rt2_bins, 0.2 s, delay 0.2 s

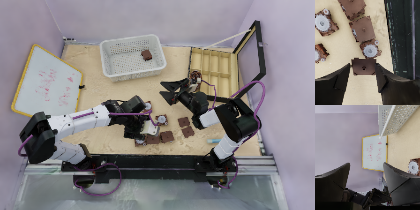R 320 -53 179, 72 69 0, 0 0 -100, 77. L 130 61 96, -6 -46 -88, -97 24 -6, 56. Camera -186 12 975, 46 -4 -89, 0 -100 4

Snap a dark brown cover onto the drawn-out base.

0 128 128 128 128 128 128 33 144 126 135 108 151 166 212
